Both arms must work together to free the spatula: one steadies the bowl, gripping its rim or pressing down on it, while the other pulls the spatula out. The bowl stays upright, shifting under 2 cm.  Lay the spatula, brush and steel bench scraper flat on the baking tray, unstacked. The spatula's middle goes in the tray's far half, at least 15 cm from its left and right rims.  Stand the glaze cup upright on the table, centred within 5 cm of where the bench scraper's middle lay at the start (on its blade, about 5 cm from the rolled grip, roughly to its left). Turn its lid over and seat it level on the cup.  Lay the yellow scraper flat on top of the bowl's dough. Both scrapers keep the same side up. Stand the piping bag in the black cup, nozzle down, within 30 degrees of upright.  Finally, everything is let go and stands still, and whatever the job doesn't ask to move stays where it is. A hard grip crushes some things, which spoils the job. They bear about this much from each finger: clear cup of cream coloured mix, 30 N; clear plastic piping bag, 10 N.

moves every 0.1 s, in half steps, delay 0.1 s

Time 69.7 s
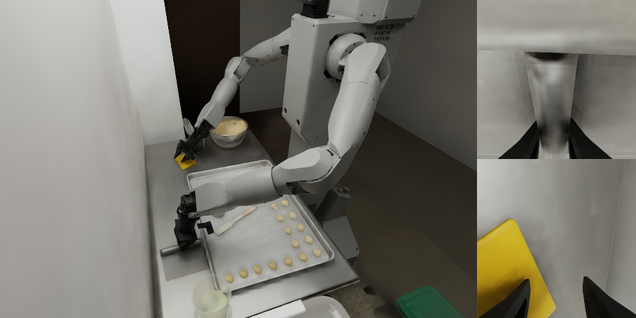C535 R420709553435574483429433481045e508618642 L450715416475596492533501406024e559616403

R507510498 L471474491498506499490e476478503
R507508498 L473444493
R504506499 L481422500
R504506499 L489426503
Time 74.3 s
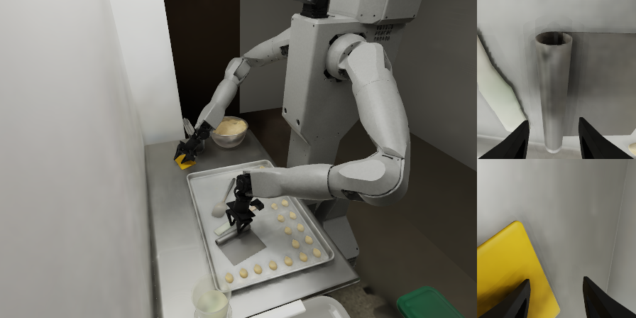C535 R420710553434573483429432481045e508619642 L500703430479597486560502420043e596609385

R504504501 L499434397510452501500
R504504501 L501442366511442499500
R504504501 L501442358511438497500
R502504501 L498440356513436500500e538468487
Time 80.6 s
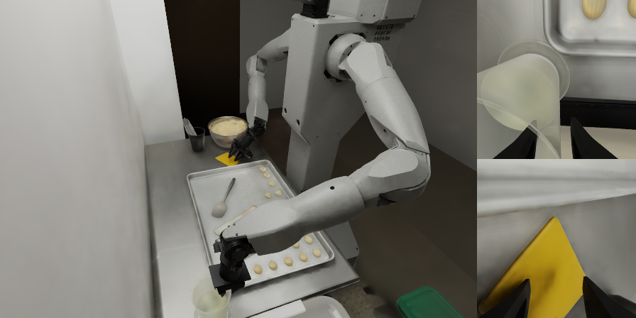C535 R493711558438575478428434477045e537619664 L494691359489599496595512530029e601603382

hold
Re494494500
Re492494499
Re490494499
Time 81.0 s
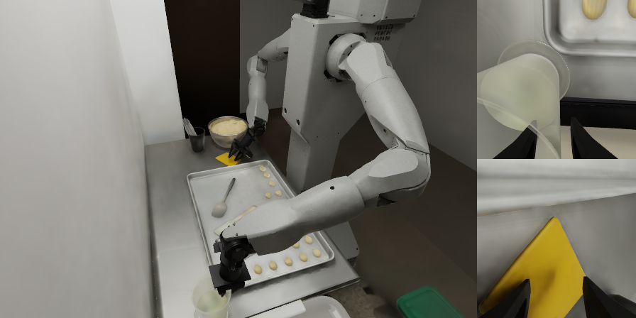C535 R493711558438575479428434477045e538619664 L494691359489599496595512530029e601603382

Re490494499
R499486502 L500500500500500500476
R500474500 L500500500500500500476
R501456498499498502500e529492520 L498500499500500500489
R504440493e548496522
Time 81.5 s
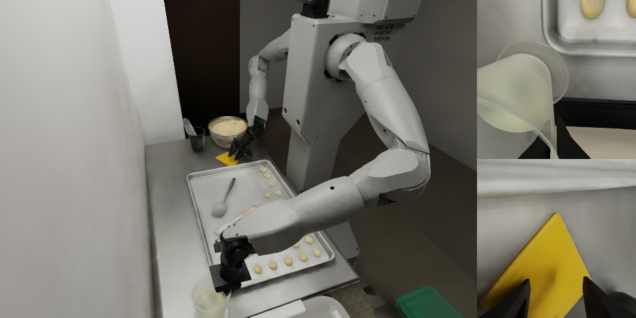C535 R493710560440578481426437476045e540619665 L494692359489599496595511530005e601603382

R495432477496490505500e520490515
R486434470496482505500e494480511
R463440457493474508500 L498486499500500500507
R445450449494468511500 L498472499
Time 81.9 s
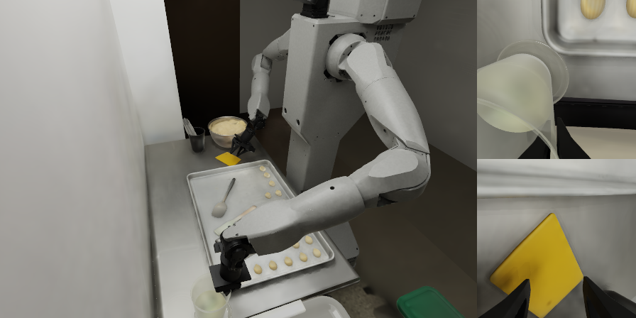C535 R495704558444580477426440470045e544618668 L494692359489599496595511530005e601603381

R443466455494474511500 L501458498
R451482461494482511500 L497444497
R472502474495490509500 L492438493
R487512481496494507500 L488442492
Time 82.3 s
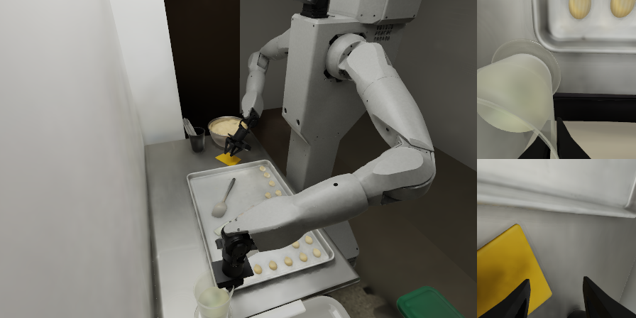C535 R488702553446578469433437460045e539616667 L496687360492600497595509530005e602601381

R490498480494496506500e511518493 L491464495
R489486482494496504500e509510497 L494482498
R495484484496496505500 L494490500
R488480484496498507500 L494492500
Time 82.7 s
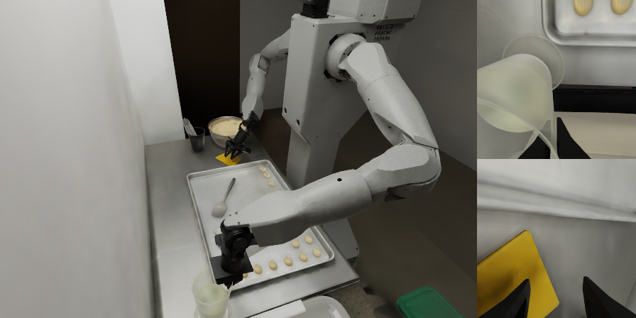C535 R488705553447579468433438459045e541618666 L496682359491599496595510530005e603599380

R485478482495498509500 L494492500
R487478483494498506500 L494492500
R492484487496498505500 L496492501
R494490494 L496494499
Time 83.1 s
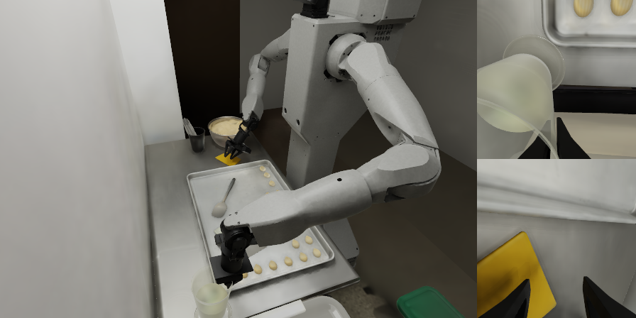C535 R488705552446577467434437459045e541618666 L495681359491599496595510530005e603599380

R496492494 L496496499
R497494495 L499496497
R499496497
hold
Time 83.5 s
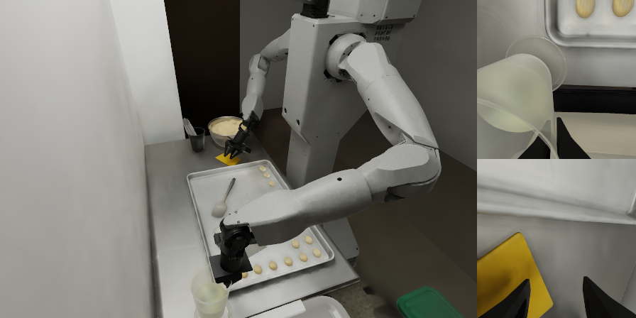C535 R487704552445577467435436460045e541619666 L495681359490599496595511530005e603599380

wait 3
R499510504 L489500520
R498522508 L477502539
R500530506 L452502577
R502536507 L433504611
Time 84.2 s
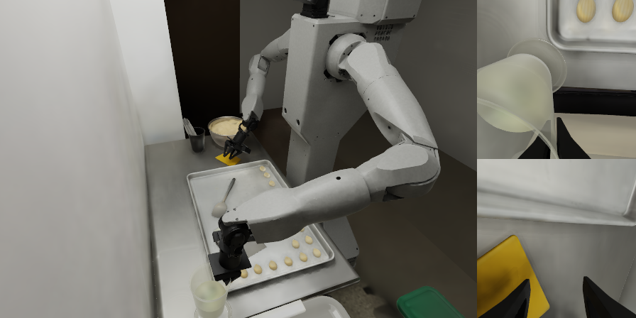C535 R486705551444576465436434460045e541619665 L492680364491599495594510532005e600601381

R507532504 L419504634
R508524502 L418504640
R506520502e518514497 L420504632
R506518502e518514497 L421502630e426548541
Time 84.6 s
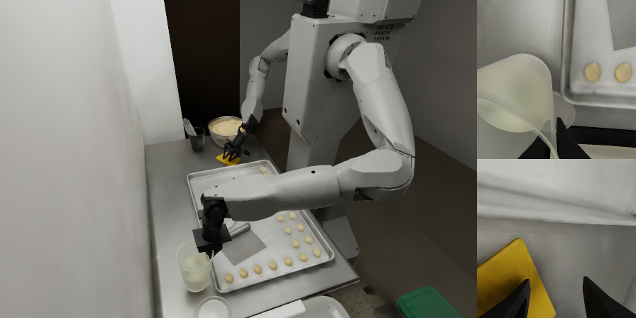C535 R485708551444575465436434460045e542621664 L479681386491599496594510532005e590606384

R513518504 L433508611e434546542
R513514504 L442516597
R507510504 L471546564
R505508504 L486560531
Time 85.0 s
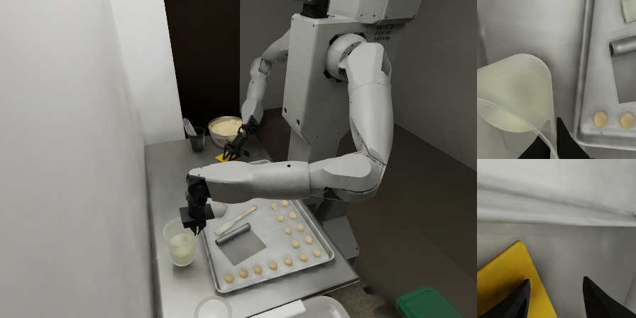C535 R485709551444575465436434460045e543623664 L466684409490599498595510530005e578614392

R505508504 L497554503
R507508504 L504544499
R505506504 L503526503
R503504503e512506502 L501512504
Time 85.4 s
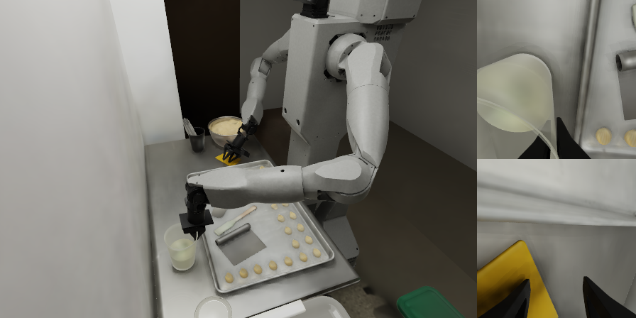C535 R485710551444575466436434460045e543623664 L466691407490599497594510531005e576617394

Re510506501 L500506506
R506504502 L500506506
L501506504
R494496498 L501504504
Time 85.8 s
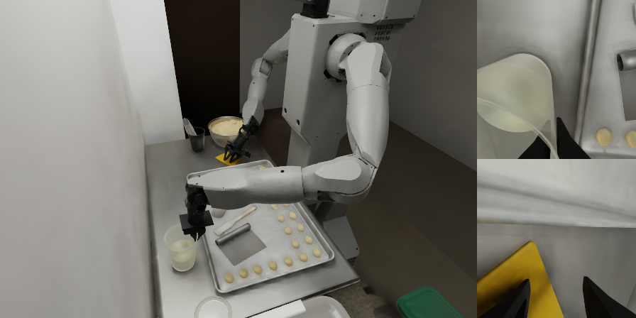C535 R487711552445576466436435460045e545623664 L466691407490599496594510531005e576617394

R496498499 L501504504
L501504503
hold
hold
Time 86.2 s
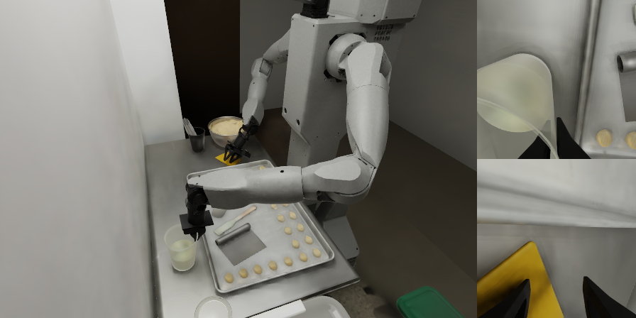C535 R487711552445576466436435460045e545623664 L466692408490599496595510531005e576617395

hold
hold
L500500500500500500517
R500504500 L500500500500500500517
L506478502501498498511
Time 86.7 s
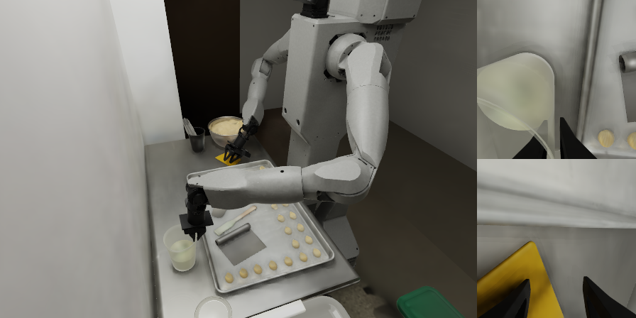C535 R487711551445576466436435460045e545623664 L465692407489599496594511531015e576617394

L508456502
L506438500
L509430486
L525462462
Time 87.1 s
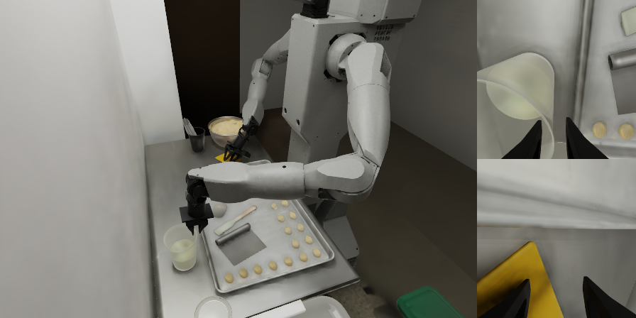C535 R487711551444576465436435460045e545624664 L466683409490599496595511530021e578615392

Re513506500 L538496441501500498500
Re515506500 L561524408502498494500
R506504502 L579540385501496492500
R505500497 L589546371501496492500
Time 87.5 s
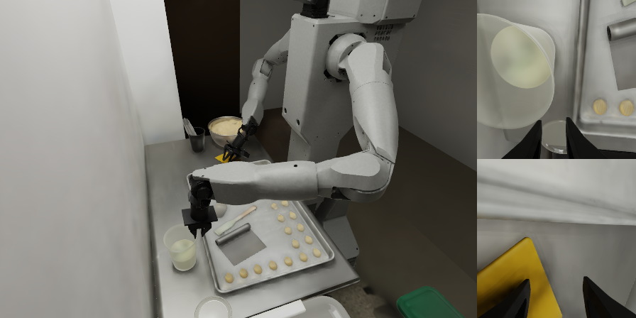C535 R485711552444575466436434460045e546624664 L472680397489599497595511529021e584610388

L590544369501496492500
L586540376502496492500e557492487
L582536381502498494500e549496491
L570542405500498494500
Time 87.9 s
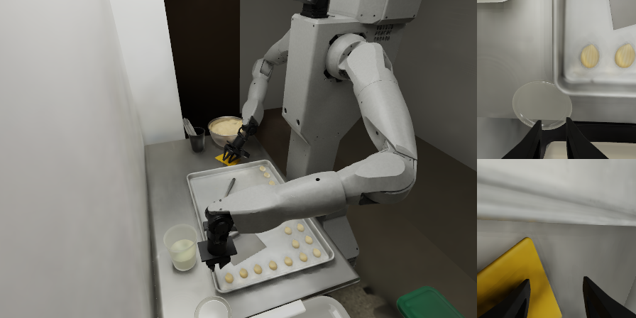C535 R485711552444575466436434460045e546625664 L487686372493600498595508530021e595608384

L561548427501498492500
Re515506500 L535552463
Re516508501 L514554488
R508504501 L504538506
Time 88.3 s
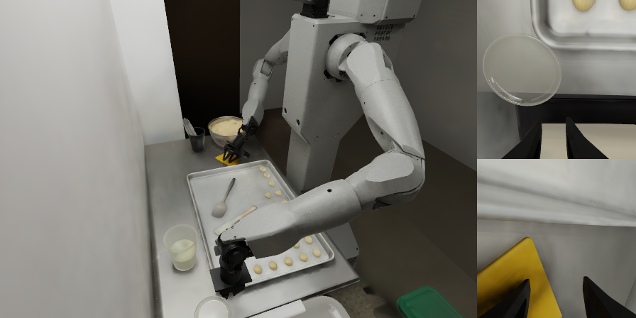C535 R485711552444575466436434460045e547625664 L496694358495600497595505531021e599608384

L503522509
R497498501 L503508503
R496498501 L504504499
R496498501 L504504499
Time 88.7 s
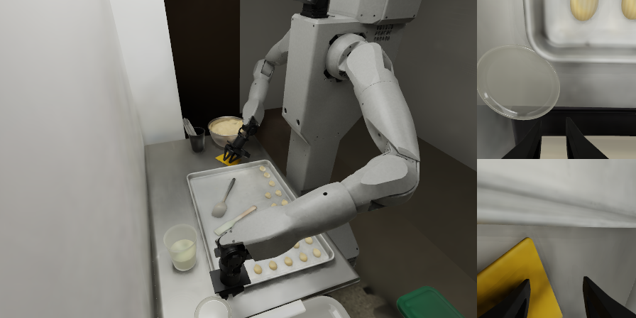C535 R486711551444575466436434460045e548625664 L496698360496600498595505530021e598610385

L504502499
L504502499
L504502499
L504502499
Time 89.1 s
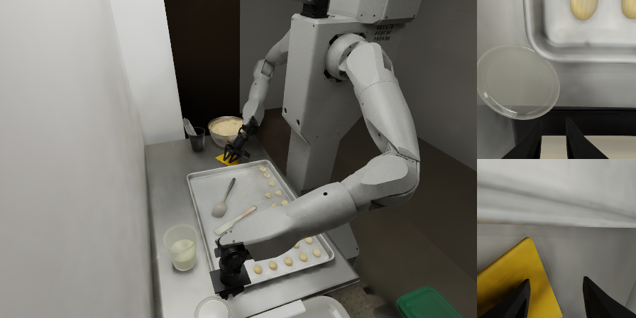C535 R486711551444575466436434460045e548626664 L496698360496600498595504530021e598610385

hold
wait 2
R500502500 L500528500
R500504500 L499554502
L499578504
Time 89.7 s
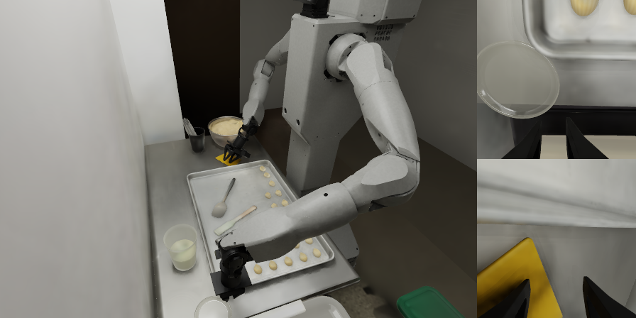C535 R486711551444576466436434460045e548626664 L496700358495600498595505531021e597611385

L500594515
L495572515
L497544510
L495516503
